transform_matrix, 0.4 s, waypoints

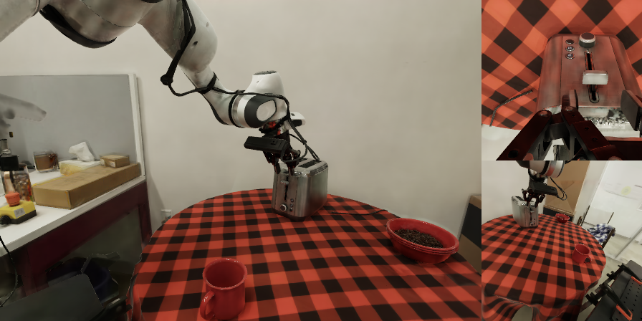R 782 144 180, 36 2 -93, -6 100 0, 48. Camera 110 -308 424, 69 68 -25, 71 -71 0
matrix: -0.930 -0.060 0.362 0.782 -0.058 0.998 0.018 0.144 -0.362 -0.004 -0.932 0.180; gripper: 0.048

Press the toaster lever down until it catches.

matrix: -0.937 -0.053 0.345 0.777 -0.052 0.999 0.012 0.145 -0.345 -0.007 -0.938 0.172
